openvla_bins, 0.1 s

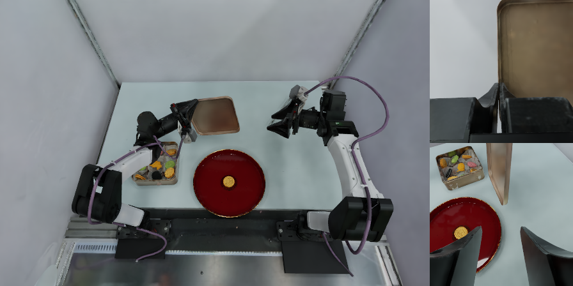R 201 -75 815, -89 -19 41, 39 -78 49, 50. L -71 -144 849, 88 -47 9, 26 63 73, 2. Camera 959, -2 -51 -86

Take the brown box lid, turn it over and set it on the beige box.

119 126 130 130 125 126 150 132 127 122 133 128 133 0
